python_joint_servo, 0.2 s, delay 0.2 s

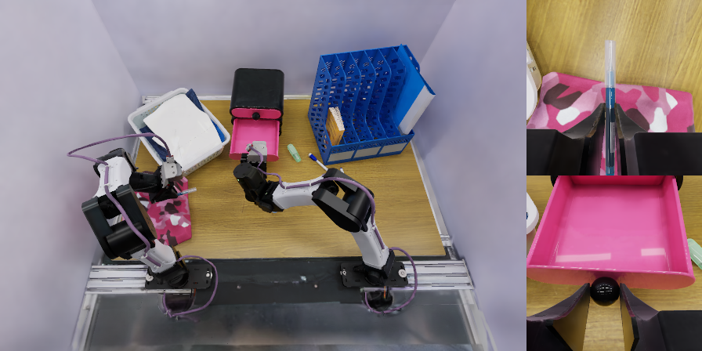R joints 59 123 71 29 56 21, 380 71 98, 97 2 -22, 1 -100 -4, 30. L joints 27 90 60 -70 45 103, 248 328 105, 22 -68 -70, -95 -31 1, 10. Camera -170 42 962, 49 0 -87, -1 -100 0
right.servo_j([1.026, 2.142, 1.245, 0.513, 0.970, 0.361])
right.gripper.move(0.030)
left.servo_j([0.473, 1.563, 1.039, -1.217, 0.786, 1.803])
left.gripper.move(0.010)

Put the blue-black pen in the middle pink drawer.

right.servo_j([1.079, 2.089, 1.193, 0.435, 1.022, 0.402])
right.gripper.move(0.017)
left.gripper.move(0.001)
